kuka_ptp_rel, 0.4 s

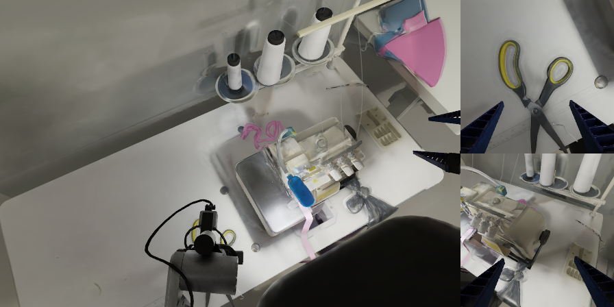R joints 65 -77 -35 -92 18 -50 -12, 242 -512 272, 70 40 -59, 49 -87 -1, 103. L joints -2 2 -32 -115 -4 94 87, 257 48 54, 23 -13 -96, -48 -88 0, 97. Camera 161 42 924, 35 -18 -92, -45 -89 0

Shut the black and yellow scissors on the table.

L: PTP_REL {A1 -2.23, A2 4.66, A3 -2.81, A4 6.35, A5 3.51, A6 -6.91, A7 -5.24}
L: GRIP(96.8)
